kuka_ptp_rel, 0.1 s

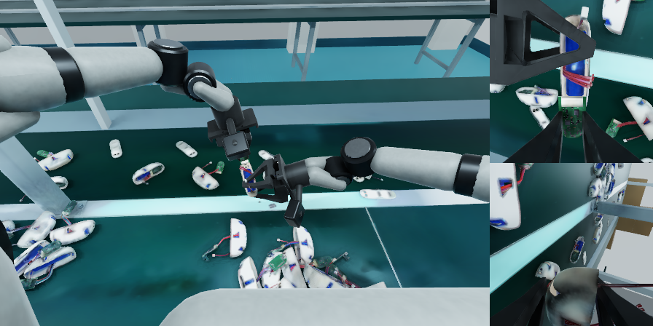R joints -44 44 -66 -99 -61 -38 6, 415 45 117, 1 91 -42, -8 42 91, 41. L joints -71 42 -69 -89 -15 -44 -64, 469 64 174, -7 -25 -97, -17 96 -24, 16. Torso joints 560. Base. Camera 65 57 555, 70 0 -71, 0 -100 0

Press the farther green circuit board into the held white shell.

R: GRIP(0.0)
L: PTP_REL {A1 0.00, A2 0.23, A3 -0.24, A4 -0.50, A5 -0.12, A6 0.29, A7 0.21}
L: GRIP(10.2)
